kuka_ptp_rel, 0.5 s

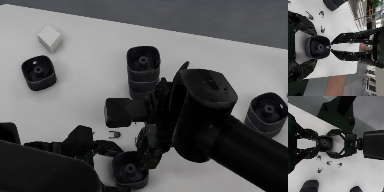R joints -60 -36 78 -104 5 40 70, 405 -43 75, -10 27 -96, 92 39 1, 20. L joints -26 44 -63 -102 30 19 -14, 392 -17 7, 32 -76 -57, -92 -39 0, 80. Camera -13 -144 951, 55 13 -83, 23 -97 0

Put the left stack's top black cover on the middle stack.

R: PTP_REL {A1 -0.97, A2 2.77, A3 3.74, A4 0.49, A5 3.91, A6 4.06, A7 0.25}
R: GRIP(0.0)
L: GRIP(40.0)
